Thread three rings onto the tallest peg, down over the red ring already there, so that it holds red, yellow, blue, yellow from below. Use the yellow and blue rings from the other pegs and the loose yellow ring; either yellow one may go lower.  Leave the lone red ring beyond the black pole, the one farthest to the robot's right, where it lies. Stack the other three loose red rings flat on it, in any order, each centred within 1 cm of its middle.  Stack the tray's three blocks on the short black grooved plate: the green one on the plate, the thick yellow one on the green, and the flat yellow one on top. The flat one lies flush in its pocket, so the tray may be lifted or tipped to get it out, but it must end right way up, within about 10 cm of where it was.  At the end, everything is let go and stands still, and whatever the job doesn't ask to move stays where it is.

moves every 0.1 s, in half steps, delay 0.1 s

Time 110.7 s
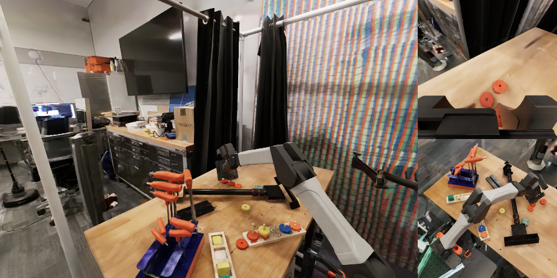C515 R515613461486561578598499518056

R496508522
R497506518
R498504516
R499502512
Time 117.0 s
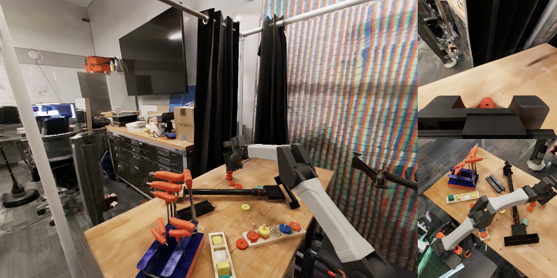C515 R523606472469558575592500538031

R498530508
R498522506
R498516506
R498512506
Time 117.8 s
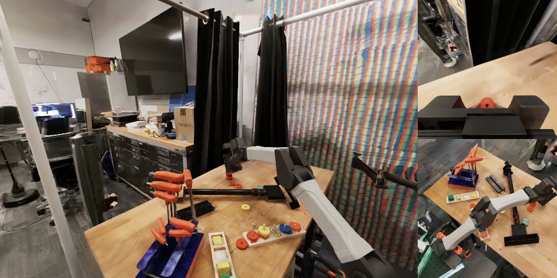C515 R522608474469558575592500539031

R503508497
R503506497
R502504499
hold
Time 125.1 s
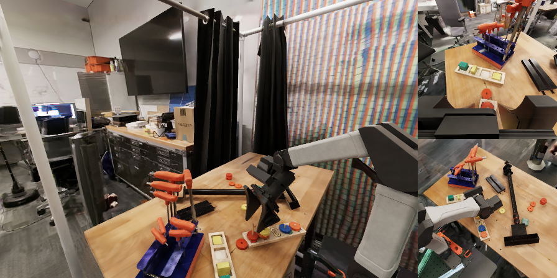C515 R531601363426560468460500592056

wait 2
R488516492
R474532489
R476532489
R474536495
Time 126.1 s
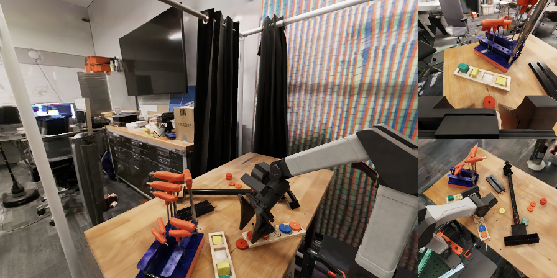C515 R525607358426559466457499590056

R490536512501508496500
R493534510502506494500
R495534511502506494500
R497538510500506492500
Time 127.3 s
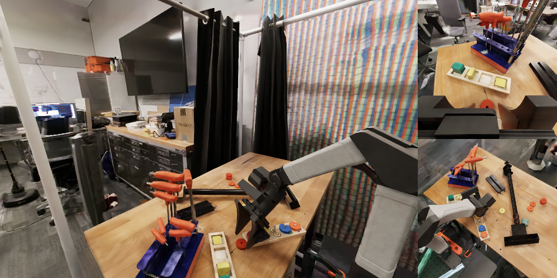C515 R522612358425558468459497591056

R505516504500504494500
R503506503
hold
hold
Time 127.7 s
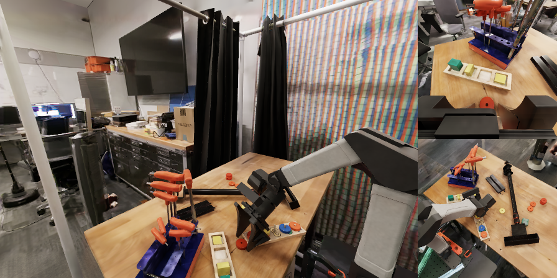C515 R523615359427561469461499592056

hold
hold
R501500498499498502468
R501500498499498502468
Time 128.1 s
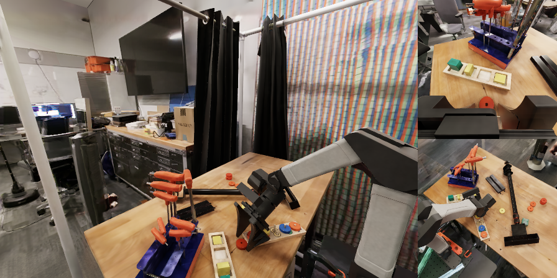C515 R523615359427561469461499592042

R501500498499498502482
R501500498499498502493
R499498498499498502493
R499498498499498502493
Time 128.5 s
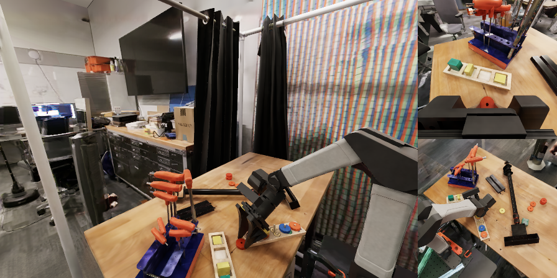C515 R523615359427561469461499592032

R501474498500500500490
R500450500
R487424511500512500490
R471398523502522501490
R460388545503536503490
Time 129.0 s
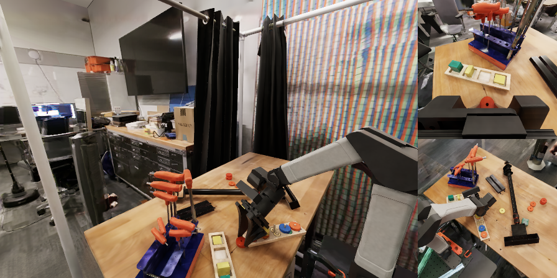C515 R521610360426561471463500593031

R458390559502544501490
R470412577500550500490
R478424592502552501490
R485440583502544501490
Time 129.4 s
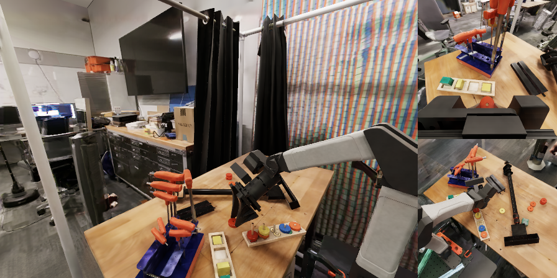C515 R516598368422561485481500598031

R491448591502544501490
R498458603502546501490
R500466594502542501490
R503468599504542501490
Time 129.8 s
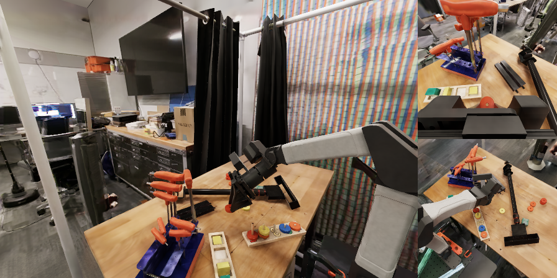C515 R515594378421561497497501600031

R505468601503542503490
R502468594505538504490
R507468600507540504490
R508470604505542504490
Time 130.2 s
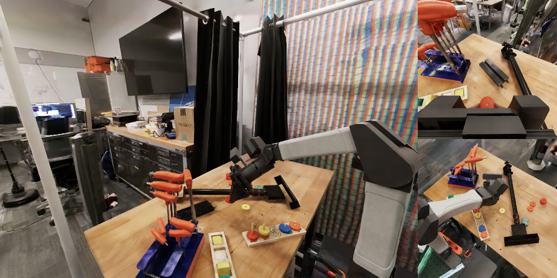C515 R516594389422562510514502599031

R506470595507538504490
R510472603507542504490
R514472604507544504490
R512470597507540504490
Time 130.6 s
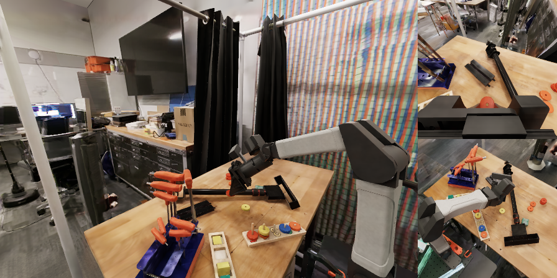C515 R518594401426563523531501595031

R514472604507542504490
R516472606507544504490
R514474596507540504490
R517476601507542504490
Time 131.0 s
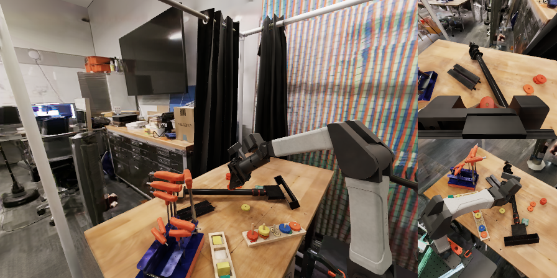C515 R520594415432563537549501587031

R521476604507544504490
R516474596507540506490
R522476600507542506490
R522478604507544506490
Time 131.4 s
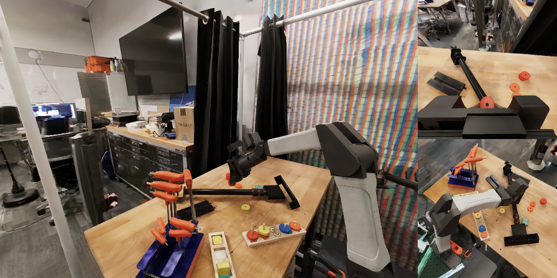C515 R521595425438563547560501580031

R519476595507540504490
R520478599507542504490
R522480600505544504490
R520480591505540504490
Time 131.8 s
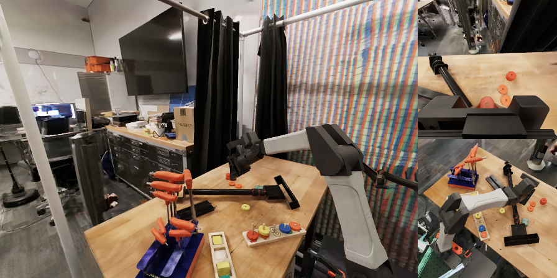C515 R523596439448562558574500567031

R524484584503540503490
R525488574501536502490
R522488569501534502490
R522492554499530502490
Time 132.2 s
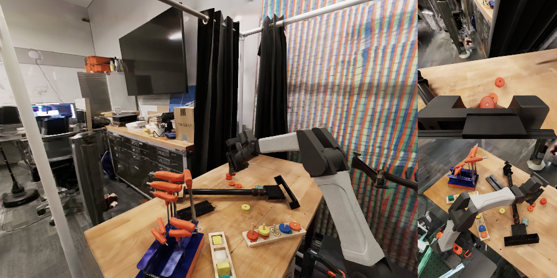C515 R524595451456560567583499556031

R524496540498526501490
R522498533496524501490
R521498529496522501490
R520498526496520501490
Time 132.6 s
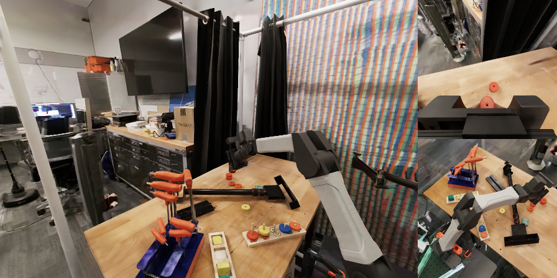C515 R525595456461559571587499549031

R521498522494518498490
R521498522494518498490
R521498522494518498490
R520500518494518500490
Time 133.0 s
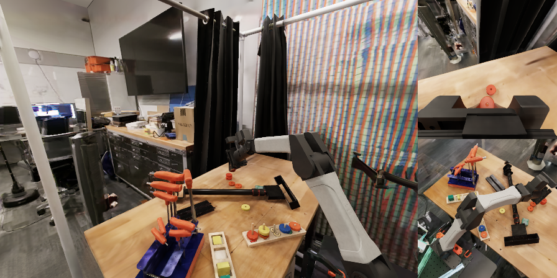C515 R525595460465559573590499544031

R520500512494514500490
R519500505494512500490
R518498503496510499490
R515498504496510499490
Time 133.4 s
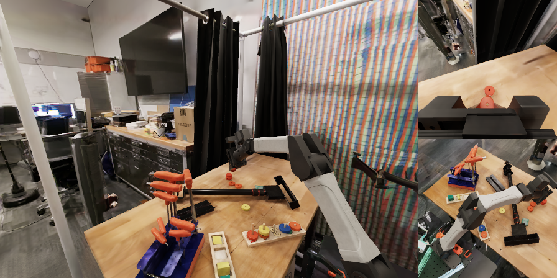C515 R526596461467559573591499542031

R515496504496508499490
R513496504498508499490
R510498503
R506502500
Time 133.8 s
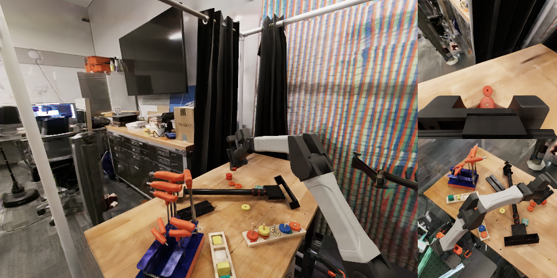C515 R527595461469560574592499539031

hold
hold
hold
hold
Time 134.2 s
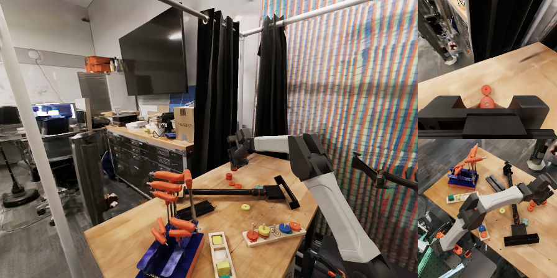C515 R528596461470561574593499538031

R490512520
R483524539
R484524535
R486534527
R488530521
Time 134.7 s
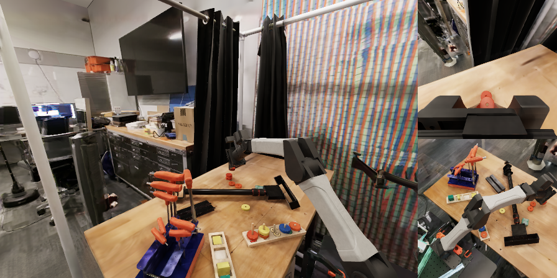C515 R525599467470560574593499538031

R484520527
R488516521
R490518512
R492520508498498499490
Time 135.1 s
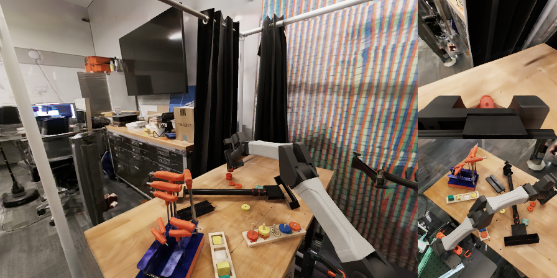C515 R524602471470560574593499538031

R492520506
R493518504
R494518507
R492516506
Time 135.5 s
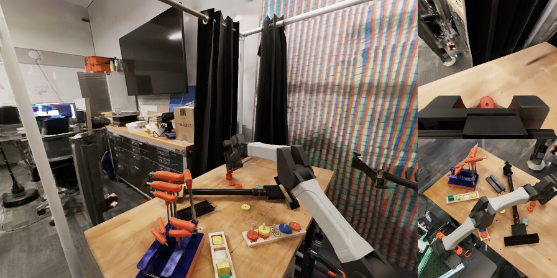C515 R523604472470560574593499538031

R492518506
R495514505
R495508503
R495502503
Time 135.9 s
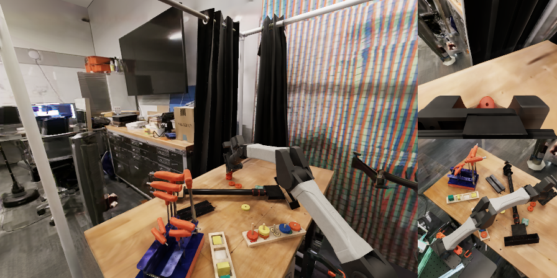C515 R523607473470561574593499538031

R496500501
R496500501
R496498501
R496500501
R496500501
R496500501
R496500501
R496498501
R496500501
R496500501
R498498501501498502525
R498498501502498501525
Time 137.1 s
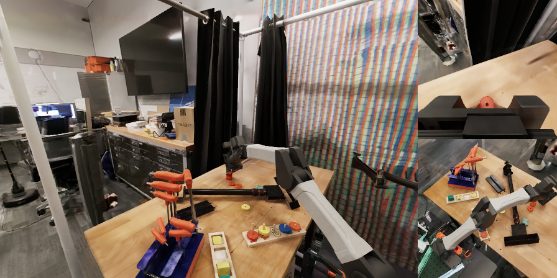C515 R523607473470561574593499538036

R498498501500498500519
R498498501
R503480490
R511462476498500499500
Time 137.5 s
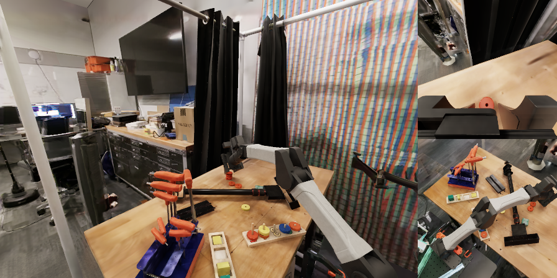C515 R523607473470561574593499538056

R514442465
R519416455
R512392435500498500500
R507384417499496498500
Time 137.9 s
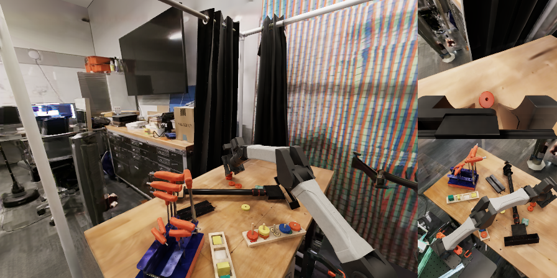C515 R524606469471564571593499538056

R504404426
R504432418493496496500
R506460404486494492500
R515478390480494490500
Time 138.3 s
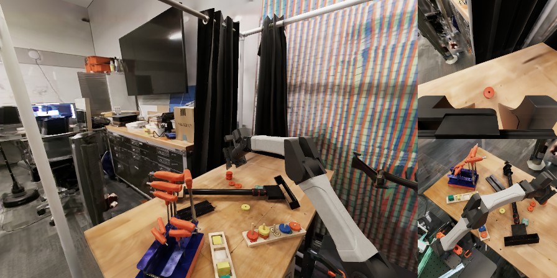C515 R525596460470564571592499540056

R518476385480494488500
R521466383484492491500
R519460389488492492500
R521464388488492492500
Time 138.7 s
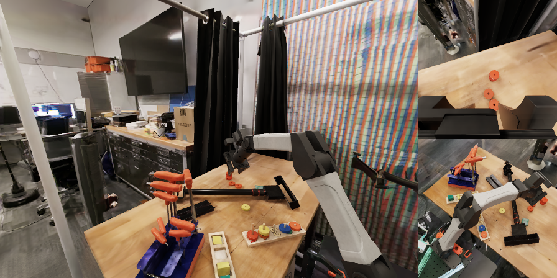C515 R527597446471572563590499543056

R521472388486492492500
R523480388484492491500
R526488387484490489500
R528494385482490489500
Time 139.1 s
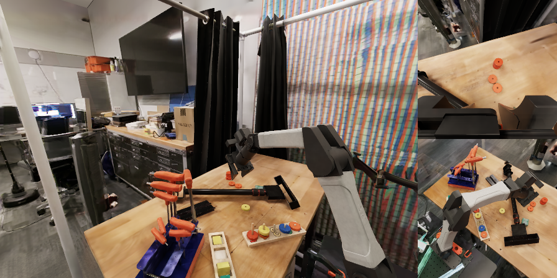C515 R529596433472577558589499545056

R528494385484490491500
R527496389484490491500
R525498397486490492500
R522498407488492492500
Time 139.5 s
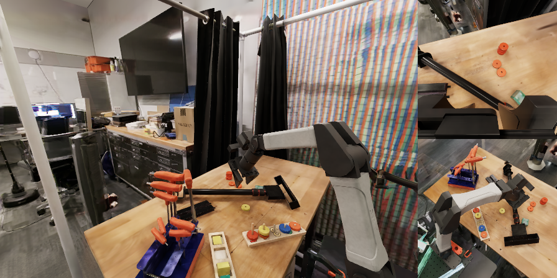C515 R532599419473582550588499548056

R519494426490492493500
R517494434491494495500
R516492442493494496500
R516494442493494496500
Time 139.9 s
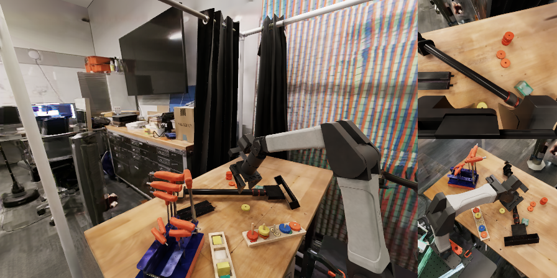C515 R533601412474585546587499550056

R513492448495494496500
R512490451494496498500
R512488458494496498500
R511486460496496499500
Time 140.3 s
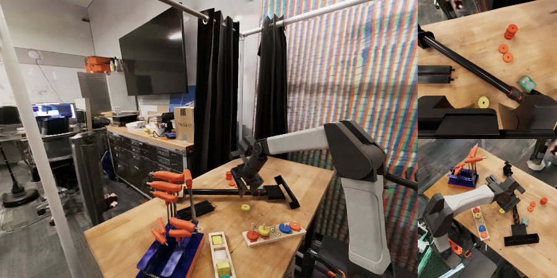C515 R534602409475586544586499551056

R512488458496496499500
R513492454495496496500
R510488459
R507484467
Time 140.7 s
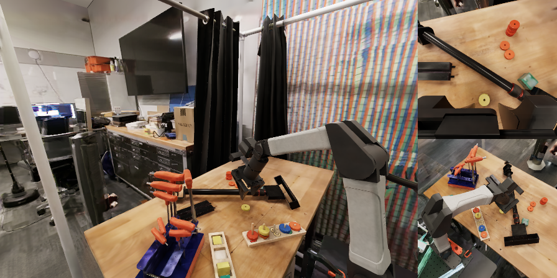C515 R534603407475587543585499552056

R511484470
R513484470
R513484470
R513484470
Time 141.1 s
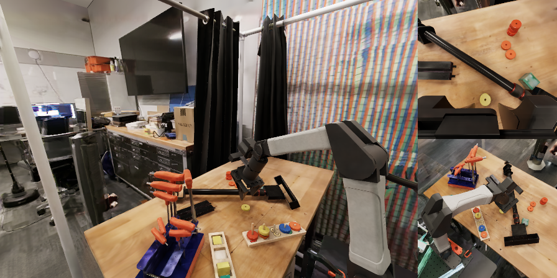C515 R534603406475587543585499552056

R509484476
R507490483
R505500491
R504506495
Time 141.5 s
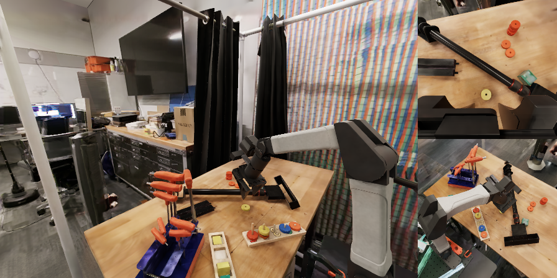C515 R535600403474587542585499553056

R502506499
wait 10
R494520507
R491538510
R490538512
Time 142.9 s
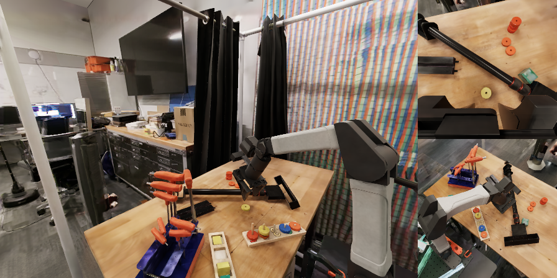C515 R536602402475588541585499553056

R486542519
R483542524
R481542524
R483542522
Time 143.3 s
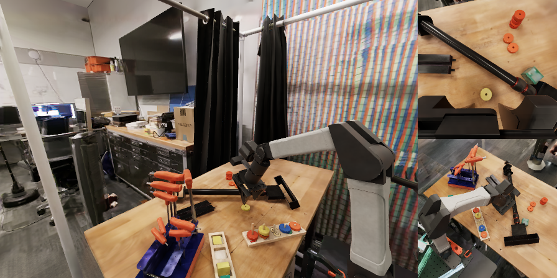C515 R535607403476588541585499553056

R484536520
R484532520
R484526518
R487528517
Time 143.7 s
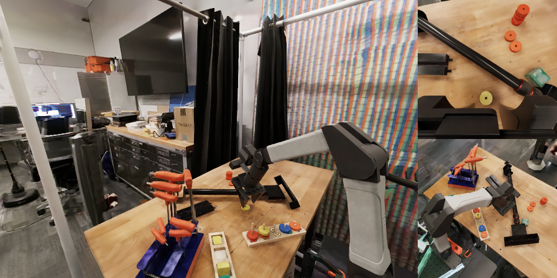C515 R535611404476588541585499553056

R487528517
R487532515
R488526513
R488522511
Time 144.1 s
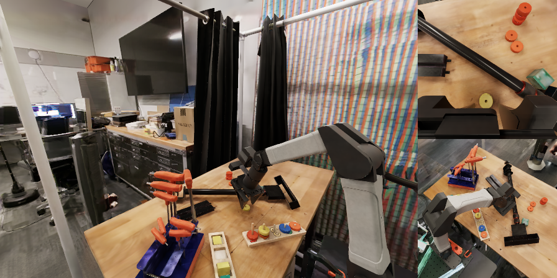C515 R534613405475588541585499553056

R490516512
R491514510
R491516510
R492516508
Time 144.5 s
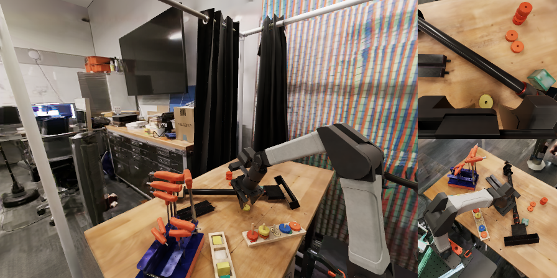C515 R534613405475587542585499553056

R494514507
R495508503
R497502503
hold
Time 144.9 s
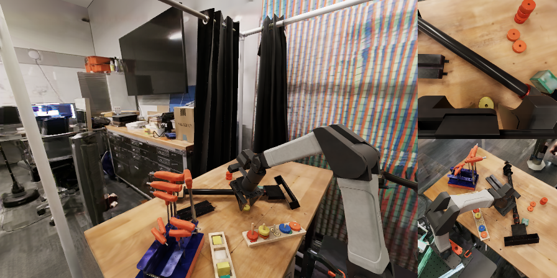C515 R533615406475587542585499553056

hold
hold
hold
R500500500500500500466
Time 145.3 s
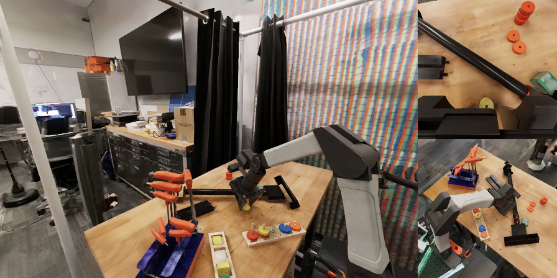C515 R533615406475587542585499553056

R500500500500500500466
R500500500500500500480
R500500500500500500491
R500500500500500500491
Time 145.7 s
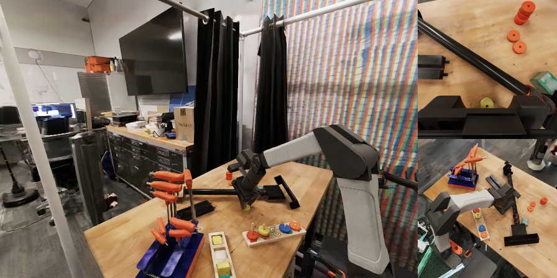C515 R533615406475587542585499553032

R500500500500500500491
R501476496
R502452492502498501490
R505428460508486508490
R508406429515474515490
R512398408519466520490
R508406405519464520490
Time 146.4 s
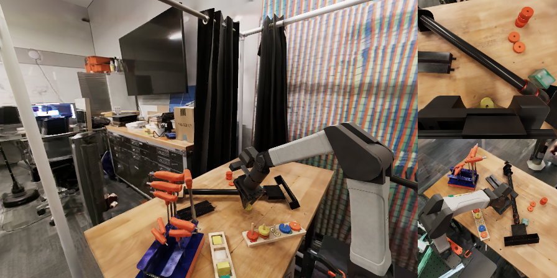C515 R534609400470585543582500557032

R506430414516466517490
R504450414514466516490
R507456410514466516490
R506454414516466517490
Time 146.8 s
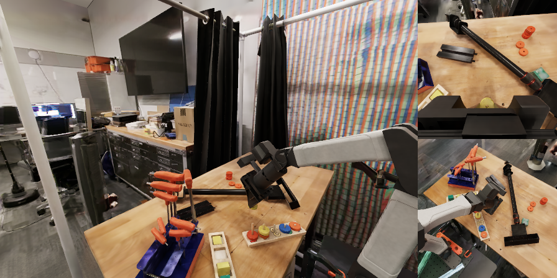C515 R536600385455578543571502570032

R501450417518466518490
R500456421516468517490
R502468426513472514490
R504478441509478511490
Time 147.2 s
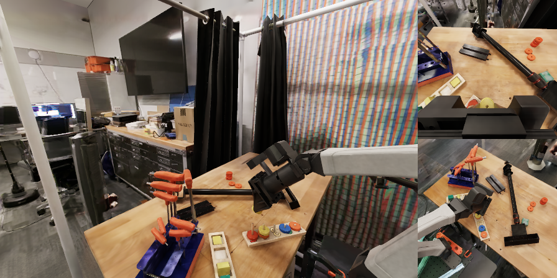C515 R537594375444571543562501579032

R504486449508482508490
R505490454507484506490
R504490455505484505490
R503488461505486505490
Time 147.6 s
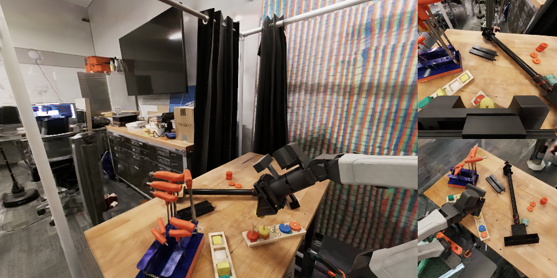C515 R537593367437566541555501583032

R503490466505488504490
R504494470503490503490
R506496471503490503490
R508496471503492503490
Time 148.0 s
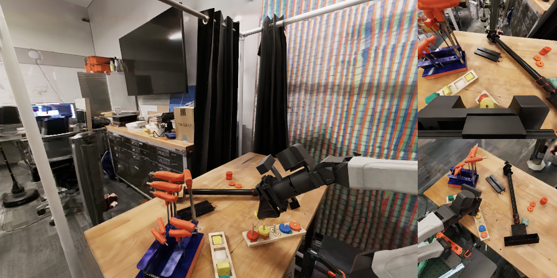C515 R536592364435564540552500585032

R505494468503490503490
R505494474503492503490
R505494483502494501490
R508498486
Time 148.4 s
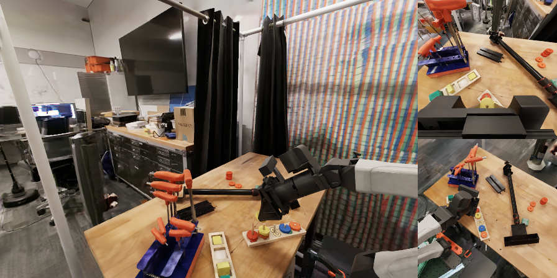C515 R536592362433563539550500586032

R506498487
R508498488
R508498488
R508498488
R507500490
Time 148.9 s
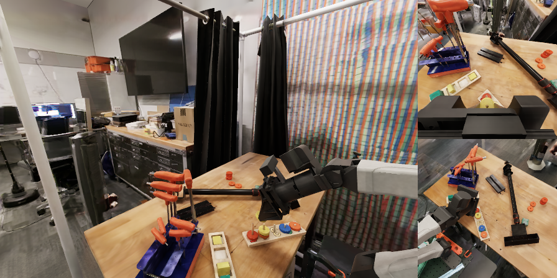C515 R537591362432562539549499587032

R505506491
R504506495
R501504496
hold
